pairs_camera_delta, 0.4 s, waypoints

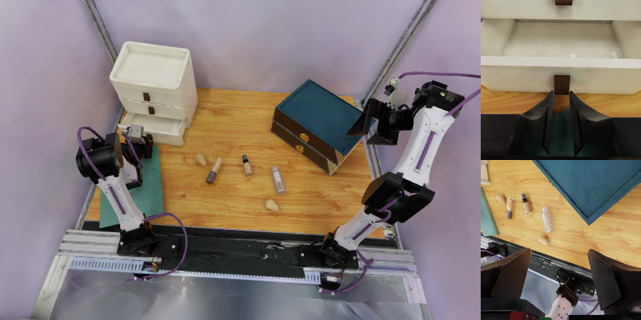R 375 -76 807, -44 -2 90, 87 24 44, 85. L -385 -81 1090, 14 -74 66, 99 14 -6, 20. Camera 949, 3 -51 -86

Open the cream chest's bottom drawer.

R: position x=+0 y=+0 z=+0 rotation rx=-0.1 ry=+0.0 rz=+0.0 grip=-1 | L: position x=+1 y=+8 z=-7 rotation rx=-0.5 ry=+0.1 rz=+0.3 grip=-20
